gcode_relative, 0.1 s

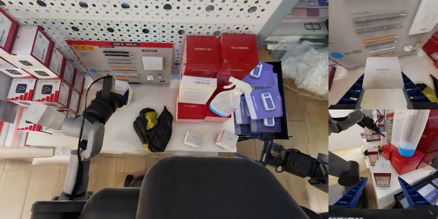R 217 -308 90, 35 86 -37, 93 -38 0, 91. L 446 237 106, 80 -18 -57, -22 -98 0, 70. Camera 145 21 838, 28 1 -96, 4 -100 0

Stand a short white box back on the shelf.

T1 G91 G1 X0.0 Y0.0 Z0.0 A0.0 B0.0 C0.0 S92.1
T2 G91 G1 X1.5 Y-0.5 Z1.2 A-0.2 B-0.3 C0.0 S101.0
